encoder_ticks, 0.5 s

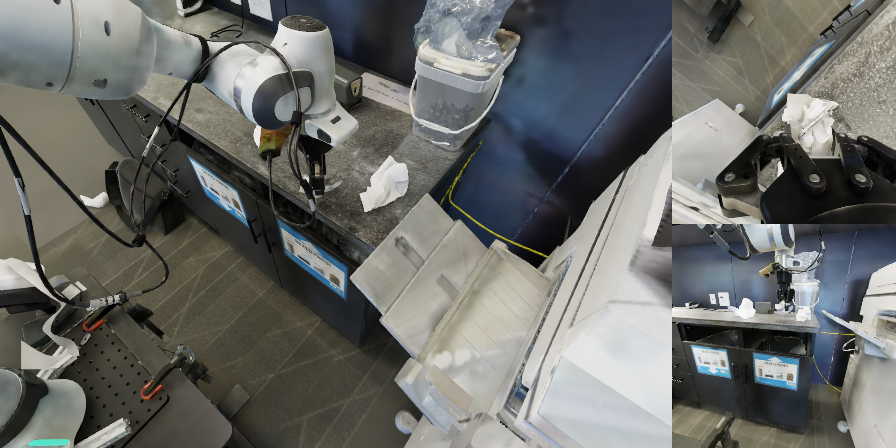R joints -8 28 2 -97 -2 127 41, 671 -83 79, 1 -1 -100, 73 68 0, 44. Camera 290 -459 636, 46 39 -80, 65 -76 0
1953,2370,2068,940,2023,3494,2515,44

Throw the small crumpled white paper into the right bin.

1958,2365,2062,945,2028,3470,2513,4
